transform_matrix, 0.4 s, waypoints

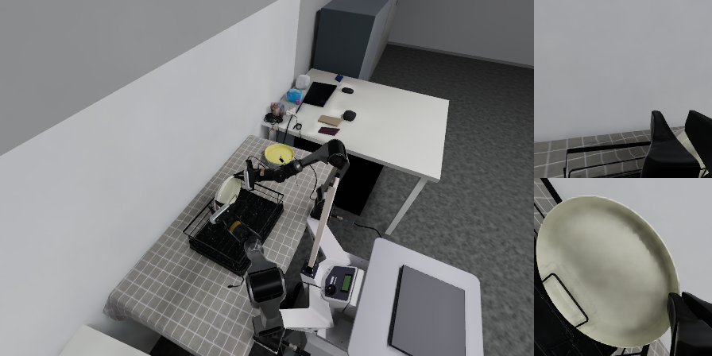R 398 -174 225, 92 19 -33, 38 -54 75, 2. L 361 50 282, 94 -33 -5, -32 -93 18, 26. Camera -91 502 1101, 30 -61 -73, -89 -45 1
right matrix: 0.043 0.380 0.924 0.398 0.819 -0.543 0.185 -0.174 0.572 0.749 -0.334 0.225; gripper: 0.002
left matrix: 0.107 -0.319 0.942 0.361 0.156 -0.930 -0.333 0.050 0.982 0.182 -0.050 0.282; gripper: 0.026

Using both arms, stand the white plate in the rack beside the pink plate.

right matrix: 0.046 0.382 0.923 0.399 0.873 -0.464 0.148 -0.169 0.485 0.799 -0.355 0.183; gripper: 0.000
left matrix: 0.106 -0.319 0.942 0.361 0.156 -0.930 -0.332 0.050 0.982 0.182 -0.049 0.282
